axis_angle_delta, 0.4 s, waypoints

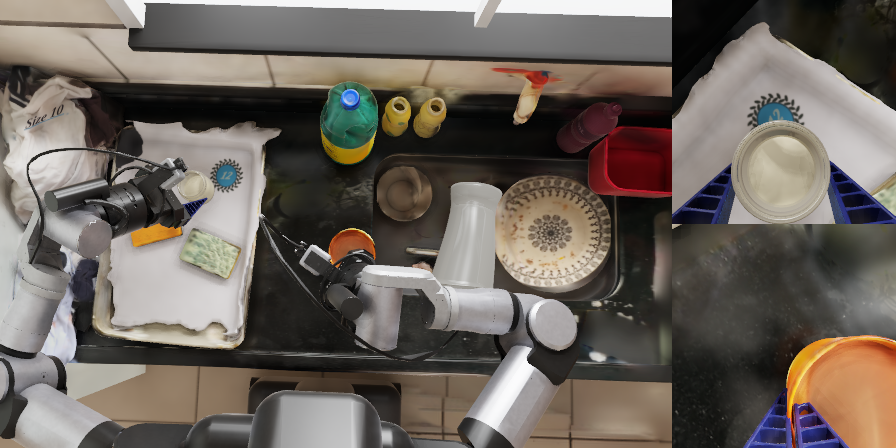R 317 -45 242, 25 29 -92, 85 -52 7, 5. L 470 247 259, 41 -55 -73, -81 -59 -1, 62. Camera 262 -44 1442, 12 1 -99, 4 -100 0

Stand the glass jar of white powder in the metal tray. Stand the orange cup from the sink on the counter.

right position: -6.6 7.6 -0.8; rotation: -0.02 0.01 1.00 17.7; gripper: 0.0
left position: -0.1 0.3 -4.4; rotation: -0.10 0.32 0.94 0.5; gripper: 2.1
